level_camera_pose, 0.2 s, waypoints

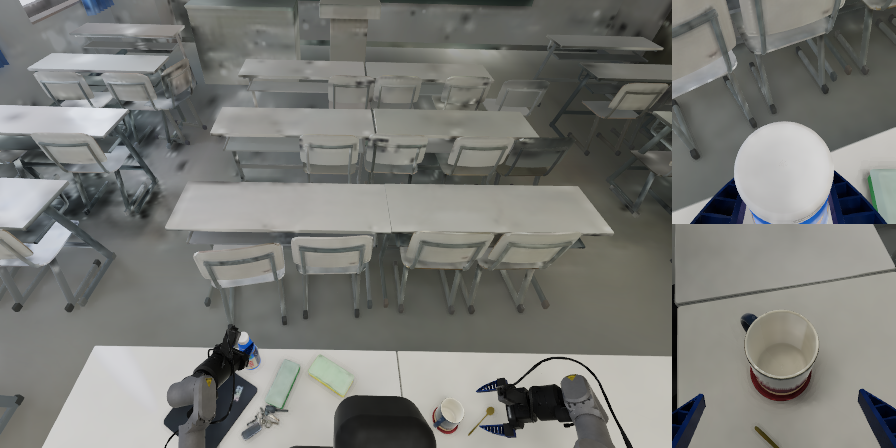R 489 1188 339, -70 71 13, 18 0 98, 100. L -298 1172 540, 29 57 77, 94 0 -35, 46. Camera 1361, 1 72 69, 100 -2 0
R622797335430571513518500598100 L425793385529557577594500465046

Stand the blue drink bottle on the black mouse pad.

R622797335431571513518500598100 L417793377529557577594500465000
